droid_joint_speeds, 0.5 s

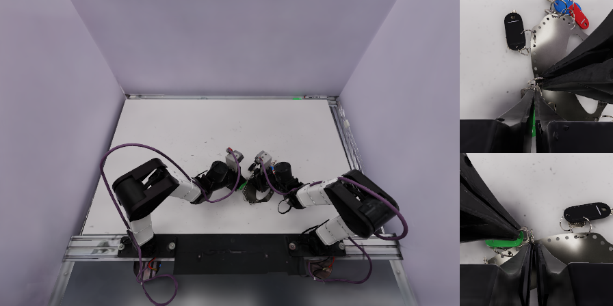R joints 31 90 18 41 -18 3, 258 -85 24, 54 69 -49, 70 -69 -19, 2. L joints -50 107 37 43 5 -23, 259 -50 30, 50 -74 -45, -64 -67 38, 4. Camera -110 11 854, 52 -1 -86, -1 -100 0

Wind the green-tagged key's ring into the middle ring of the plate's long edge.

[-0.01, 0.00, 0.00, -0.01, -0.02, 0.00, 1.00, 0.01, -0.01, 0.00, -0.01, 0.01, 0.01, 1.00]
